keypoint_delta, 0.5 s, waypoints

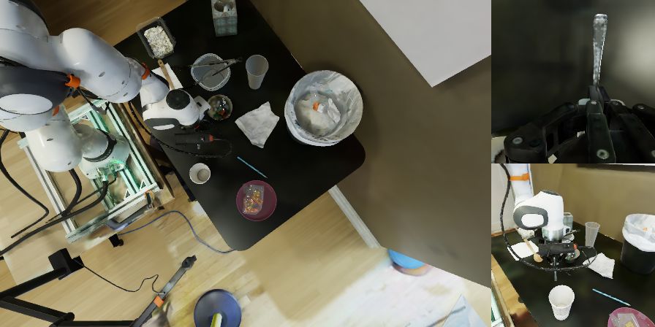R -198 1034 277, 0 100 -2, -100 0 -3, 5. Camera 1104, 2 99 12, 100 -2 0

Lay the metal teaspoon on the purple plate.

R594461435497500501506501501
